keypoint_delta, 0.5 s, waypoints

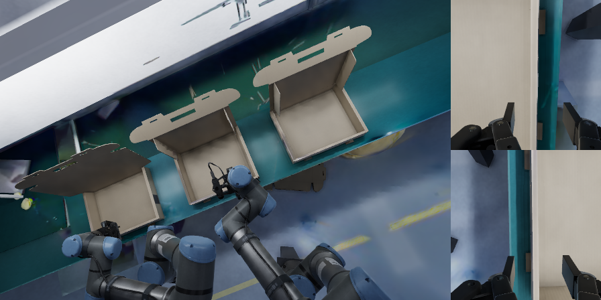R -168 1151 102, -22 98 -2, -36 -6 93, 50. L -731 1179 -117, -2 100 6, 36 7 -93, 51. Camera 1323, -17 96 22, 98 18 0

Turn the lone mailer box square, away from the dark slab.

R548391519501501496498500505 L500500500499500504502501496
